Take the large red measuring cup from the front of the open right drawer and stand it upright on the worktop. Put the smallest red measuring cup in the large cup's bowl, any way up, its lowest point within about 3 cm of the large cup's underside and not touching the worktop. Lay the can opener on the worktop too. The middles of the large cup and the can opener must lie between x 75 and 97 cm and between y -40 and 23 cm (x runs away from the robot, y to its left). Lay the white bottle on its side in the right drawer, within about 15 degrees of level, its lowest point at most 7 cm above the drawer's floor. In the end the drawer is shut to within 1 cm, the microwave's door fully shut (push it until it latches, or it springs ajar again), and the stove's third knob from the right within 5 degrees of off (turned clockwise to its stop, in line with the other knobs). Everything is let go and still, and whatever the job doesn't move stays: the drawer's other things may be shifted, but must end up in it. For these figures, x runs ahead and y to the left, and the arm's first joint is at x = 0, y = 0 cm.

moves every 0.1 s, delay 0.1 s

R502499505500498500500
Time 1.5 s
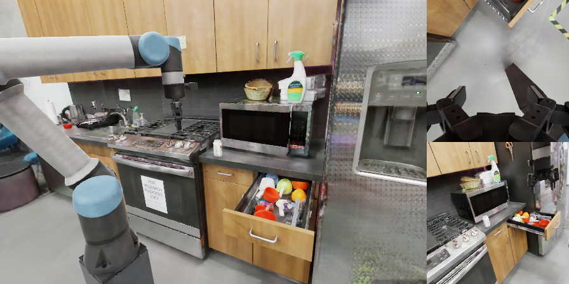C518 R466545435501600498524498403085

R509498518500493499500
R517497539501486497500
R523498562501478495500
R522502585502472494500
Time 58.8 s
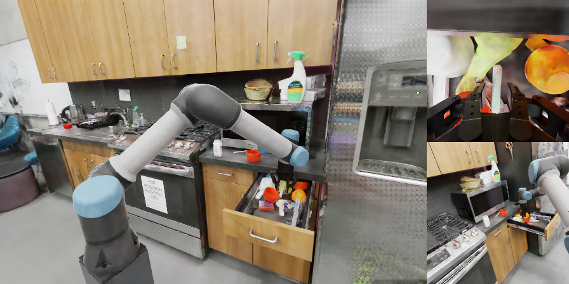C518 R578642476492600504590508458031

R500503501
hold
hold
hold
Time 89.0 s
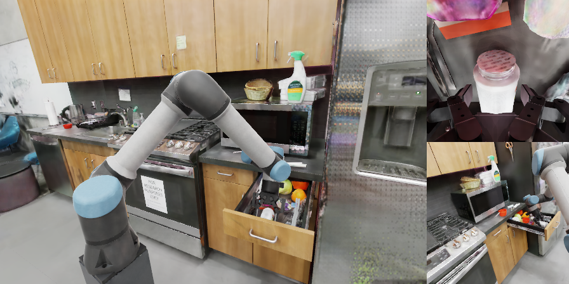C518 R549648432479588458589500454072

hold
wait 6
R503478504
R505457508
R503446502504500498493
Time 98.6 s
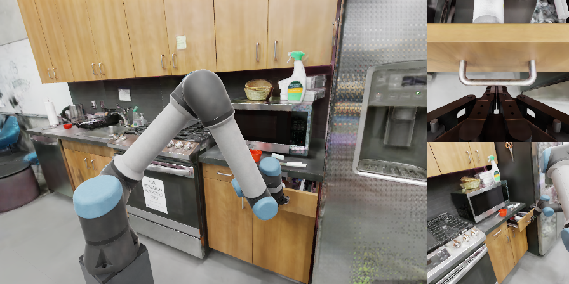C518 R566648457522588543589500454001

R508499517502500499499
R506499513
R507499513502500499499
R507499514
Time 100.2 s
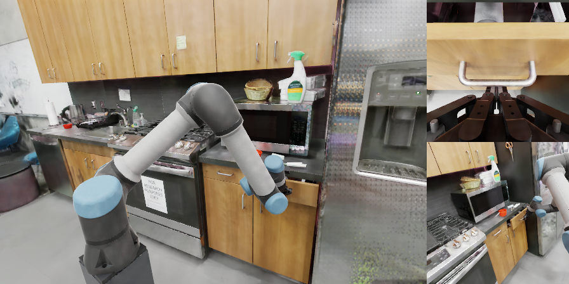C518 R576648477526582550589500454001

R508498517502500499499
R506498514
R506498512
R505498512
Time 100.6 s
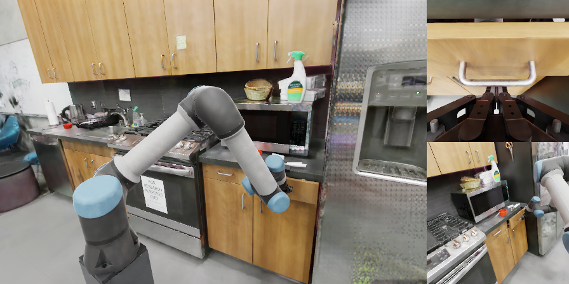C518 R579648481527582551588500453001

R506499512
R505499511
R505499510
R504498509
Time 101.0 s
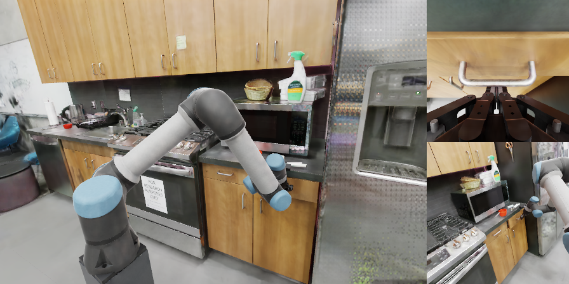C518 R580648485527581551589500453001

R504498508
R503499507
R503499507
R503498507
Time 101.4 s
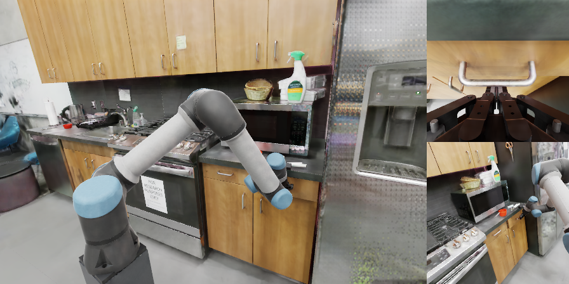C518 R581648487527581551589500454001

R503498506
R502498506
R502498506
R502498506
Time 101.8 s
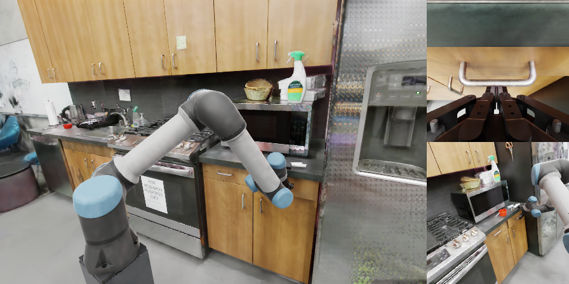C518 R582648488527582551588500453001

R502499505
R502499505
R502498505
R502498505
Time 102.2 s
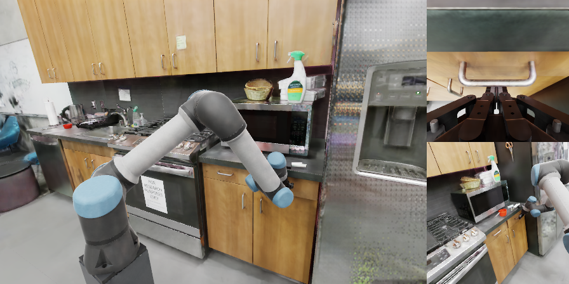C518 R583648489527582551589500453001

R502498505
R502498505
R502498505
R502498505
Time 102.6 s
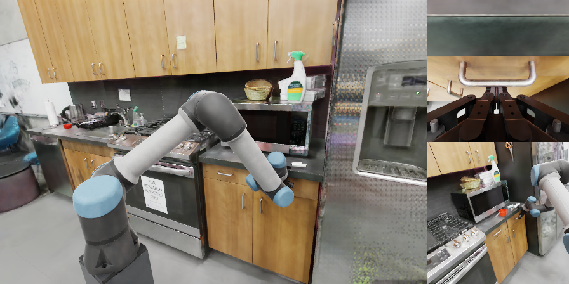C518 R583648490527582551589500453001

R502498505
R502498505
R501498504
R501498503
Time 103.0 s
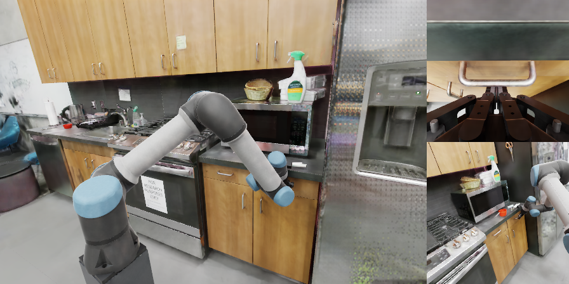C518 R584648491527582551589500453001

R501498502
R501498502
R501498502
R500499502
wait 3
R492485485
R483471469
R482460464499500500521
R486461470497500501521
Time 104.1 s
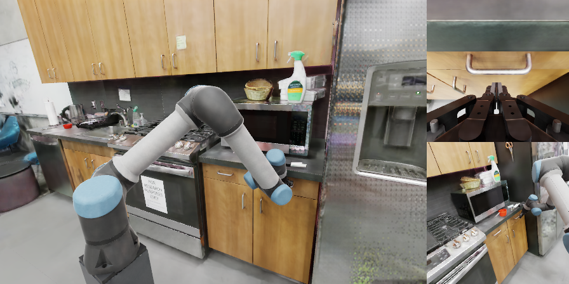C518 R579640483527582551589500454003

R489461475495500502540
R488461475495500503529
R488461475495500503540
R488461474495500503529
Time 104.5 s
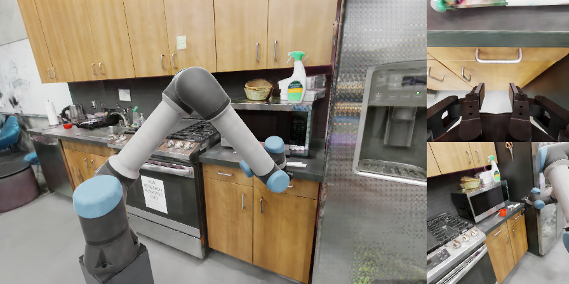C518 R575626475524585547589500454045

R488461474495500502540
R488461474495500502528
R492476482496501501519
R496490490498501501507
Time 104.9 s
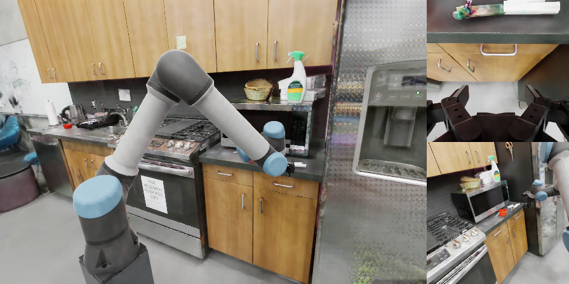C518 R571613468522588542589500454084

R499501496
R499501497
R499501497
R499501497
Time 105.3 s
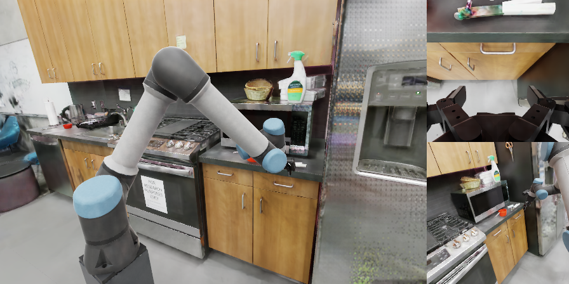C518 R571613467522588542589500454085

R499501498
hold
hold
hold
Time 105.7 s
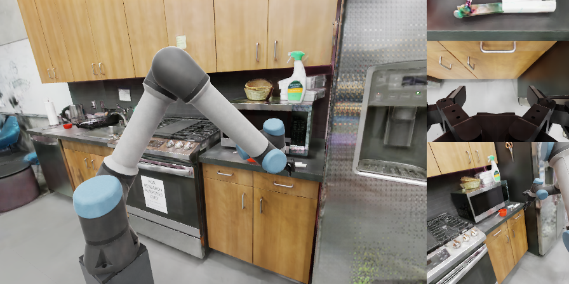C518 R571613467522588542589500454085

hold
hold
hold
hold
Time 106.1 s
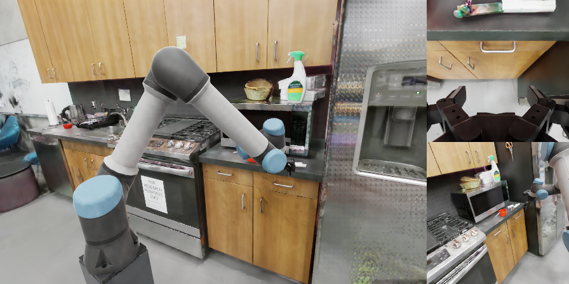C518 R571613467522588542589500454085

hold
hold
hold
hold
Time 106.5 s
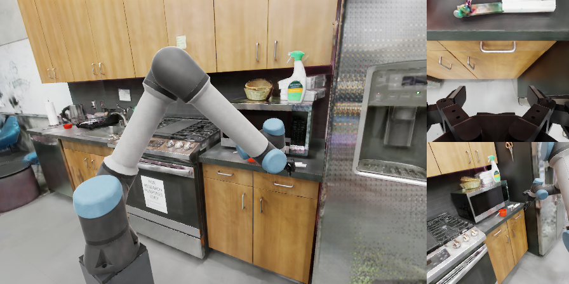C518 R571613467522588542589500454085

hold
hold
hold
hold
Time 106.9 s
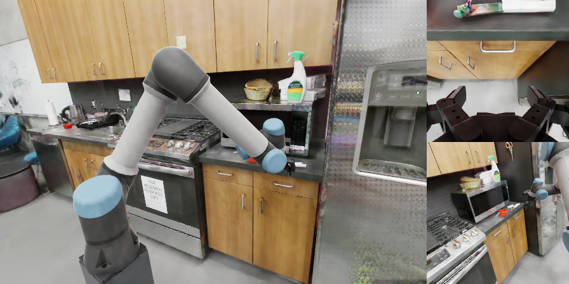C518 R571613467522588542589500454085

done
